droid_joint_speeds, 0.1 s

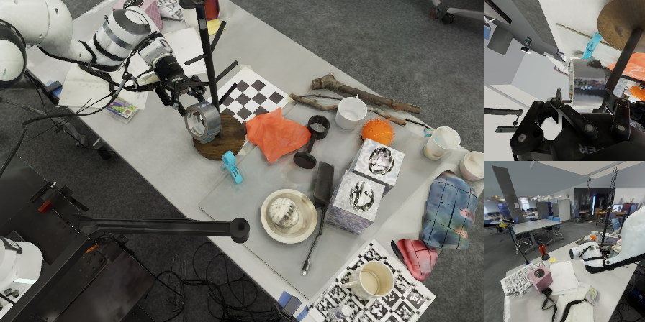R joints 27 55 -18 -82 -46 88 111, 604 -91 177, -27 -92 -27, 90 -14 -42, 76. Camera 227 -564 1018, 35 29 -89, 62 -78 -1

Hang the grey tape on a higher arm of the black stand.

[0.00, -0.01, 0.00, -0.01, 0.00, 0.00, 0.00, 0.12]
